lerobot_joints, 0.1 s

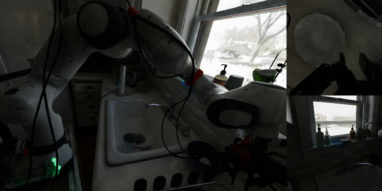R joints -19 38 -29 -91 16 135 -67, 524 -518 108, 6 -19 -98, -28 94 -20, 31. Camera 85 -500 506, 55 72 -42, 82 -56 11
{"j1.pos": -18.9, "j2.pos": 37.8, "j3.pos": -29.4, "j4.pos": -91.5, "j5.pos": 16.2, "j6.pos": 134.9, "j7.pos": -67.0, "grip.pos": 35}

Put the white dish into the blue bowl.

{"j1.pos": -19.7, "j2.pos": 40.2, "j3.pos": -29.3, "j4.pos": -90.1, "j5.pos": 17.2, "j6.pos": 135.5, "j7.pos": -65.8, "grip.pos": 36}
